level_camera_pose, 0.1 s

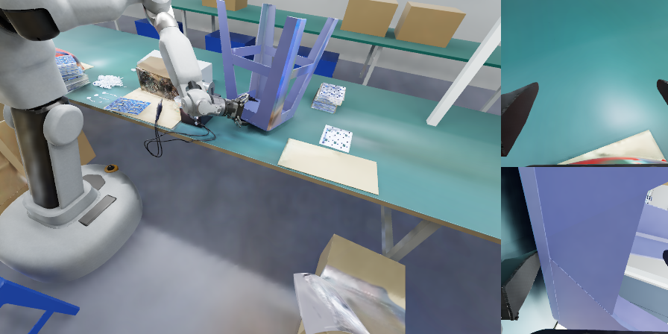R 57 524 894, 75 39 53, 23 -91 34, 98. L -1005 372 1483, 57 56 60, 73 -1 -69, 98. Camera 590, 5 69 72, 100 -8 0
R514631474575539553523409534098 L249593621557556560573499431098

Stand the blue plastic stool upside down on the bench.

R508631466575542552526410536098
